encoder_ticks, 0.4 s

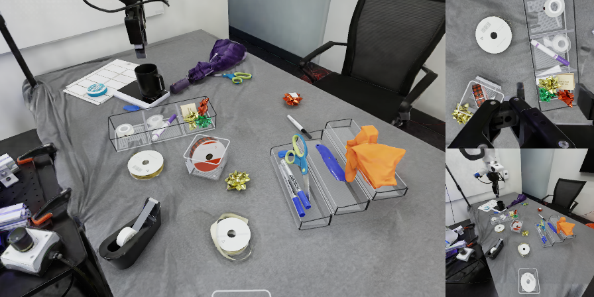R joints -1 -7 -8 -129 4 120 16, 492 -60 315, -2 8 -100, 48 88 6, 60. Camera 268 -727 592, 41 62 -67, 81 -58 -4
2040,1964,1955,586,2095,3416,2231,60

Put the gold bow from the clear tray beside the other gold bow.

2072,2201,1980,681,2083,3571,2567,60
